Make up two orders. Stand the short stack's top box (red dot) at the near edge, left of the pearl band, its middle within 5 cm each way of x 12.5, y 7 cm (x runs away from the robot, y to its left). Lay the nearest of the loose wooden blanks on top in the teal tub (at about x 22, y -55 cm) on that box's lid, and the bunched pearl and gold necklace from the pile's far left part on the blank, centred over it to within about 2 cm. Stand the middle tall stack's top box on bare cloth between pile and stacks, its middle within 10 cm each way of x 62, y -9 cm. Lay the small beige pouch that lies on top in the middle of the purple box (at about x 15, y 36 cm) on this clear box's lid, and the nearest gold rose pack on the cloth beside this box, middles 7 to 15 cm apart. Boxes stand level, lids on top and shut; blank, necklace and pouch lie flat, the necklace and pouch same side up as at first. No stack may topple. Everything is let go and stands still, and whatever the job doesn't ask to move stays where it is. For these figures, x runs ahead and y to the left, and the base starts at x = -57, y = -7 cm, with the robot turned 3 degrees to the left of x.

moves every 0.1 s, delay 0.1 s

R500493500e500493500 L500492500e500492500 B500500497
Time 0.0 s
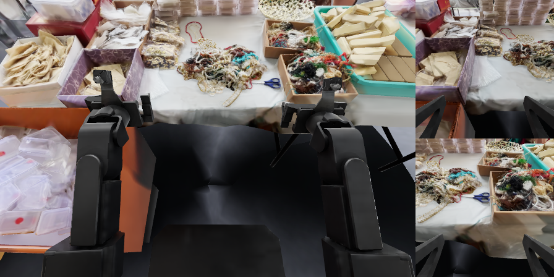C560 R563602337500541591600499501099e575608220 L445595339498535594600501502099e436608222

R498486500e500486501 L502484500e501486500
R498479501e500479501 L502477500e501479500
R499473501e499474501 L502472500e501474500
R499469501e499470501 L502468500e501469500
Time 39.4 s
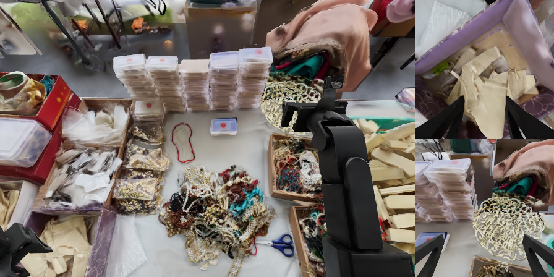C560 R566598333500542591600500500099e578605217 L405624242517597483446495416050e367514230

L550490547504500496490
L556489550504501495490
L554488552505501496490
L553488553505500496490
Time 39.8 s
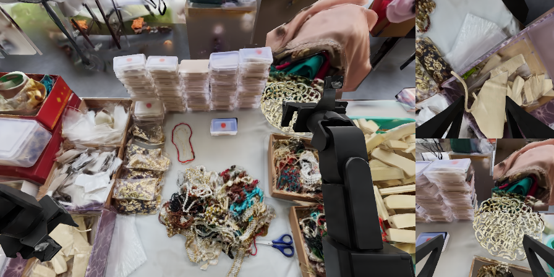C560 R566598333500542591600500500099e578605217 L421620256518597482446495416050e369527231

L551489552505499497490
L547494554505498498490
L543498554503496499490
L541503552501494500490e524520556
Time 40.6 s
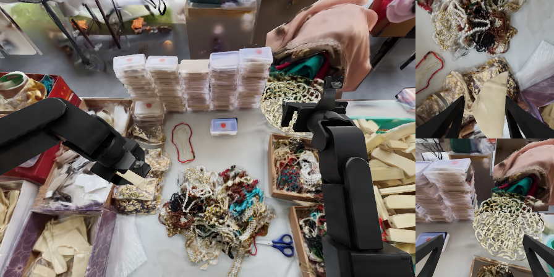C560 R566598333500542591600500500099e578605217 L460618293523597490458501409050e387555262

L544513546500491500490
L543513546499490500490
L544512546499490500490
L544512547500490501490
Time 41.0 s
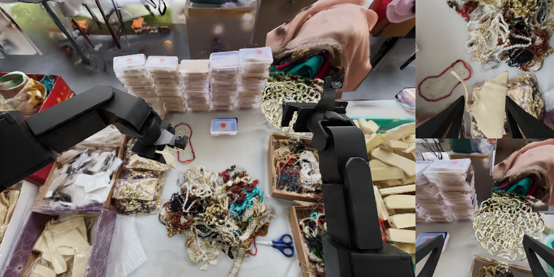C560 R566598333500542591600500500099e578605217 L475622308525597493469501405050e401561275

L545512546500490501490
L545513546499490501490
L543513546499490501490
L542513547500489502490
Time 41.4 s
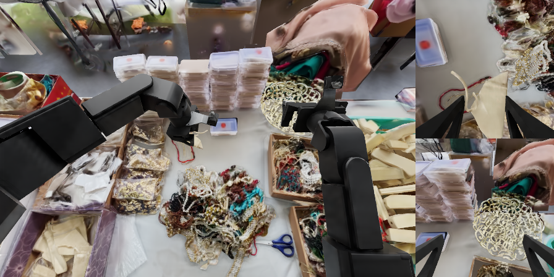C560 R566598333500542591600500500099e578605217 L493627324526597496482500402050e419565286

L543512547500489501490
L542511543499490501490
L538510542499490502490
L528518534500493502490
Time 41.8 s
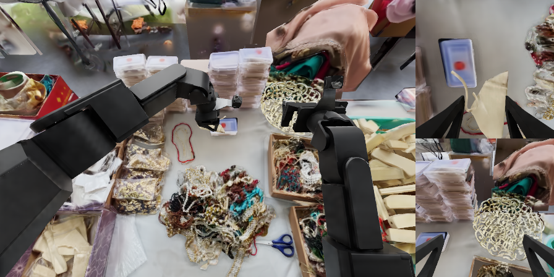C560 R566598333500542591600500500099e578605217 L512632342527596500496501400050e442564296

L520525527499495502490
L509530516498496504490
L503529512499497505490
L500523508500499503490
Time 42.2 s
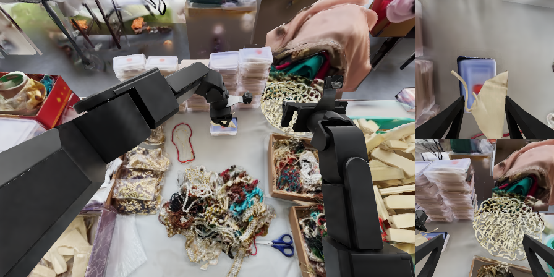C560 R566598333500542591600500500099e578605217 L518642347528596500500501400050e456561301

L498518506500499503490
L497513506500499503490
L498510505500499503490
L499504504
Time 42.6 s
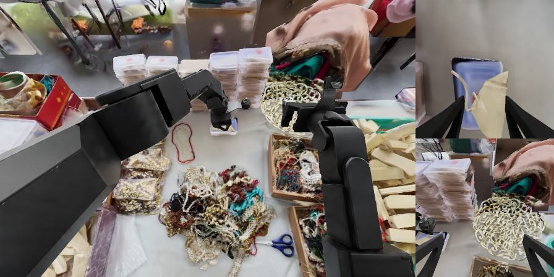C560 R566598333500542591600500500099e578605217 L517649348527596500501500400050e464559302

L499499504
L499497504
L499497503
L500497503
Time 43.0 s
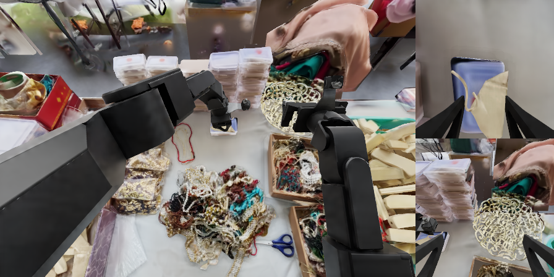C560 R566598333500542591600500500099e578605217 L517649348527596500501499400050e467558302

L501497503
L501497503
L501498502
L501498501
hold
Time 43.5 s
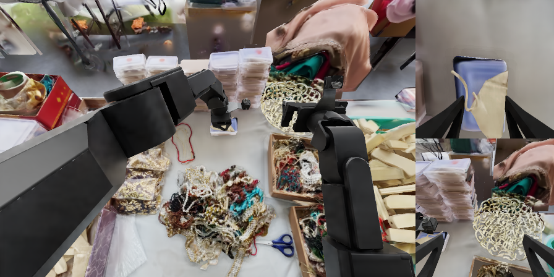C560 R566598333500542591600500500099e578605217 L517649349525597500501500400050e468557302

hold
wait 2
L501499500500501500521
L501499500500501500521
L500499500500500500519
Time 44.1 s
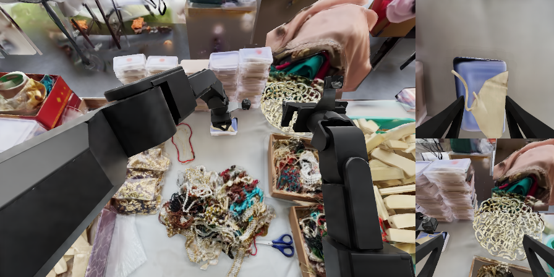C560 R566598333500542591600500500099e578605217 L517649349525597500500500400067e468557302

L499500500500500500505
hold
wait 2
L498485499
L499469499
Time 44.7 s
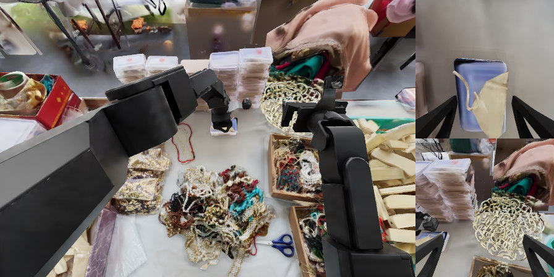C560 R566598333500542591600500500099e578605217 L517647349521598499501499400069e464558301

L492460490501501495500
L482464476501501496500
L471478459501502496500
L467487451501503496500
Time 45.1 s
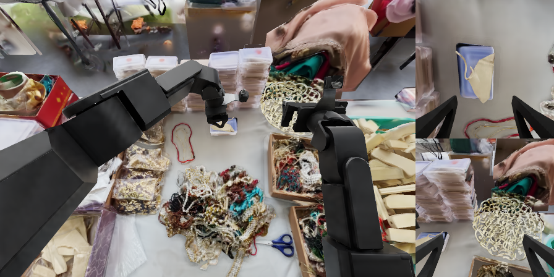C560 R563599337500542591600500500099e575606221 L505635346523597499502499400069e439566300

L465488449502503497500
L463487451502502498500
L463487451502502497500
L461490451503501498500
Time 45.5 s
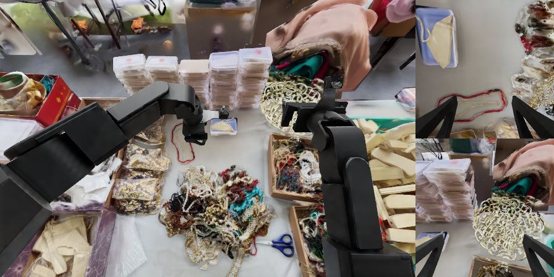C560 R563599337500542591600500500099e575606221 L487633325524597500501500400069e413573283

L460493449504500500500
L459495448504500501500
L461497448505500501500
L460498449506499503500
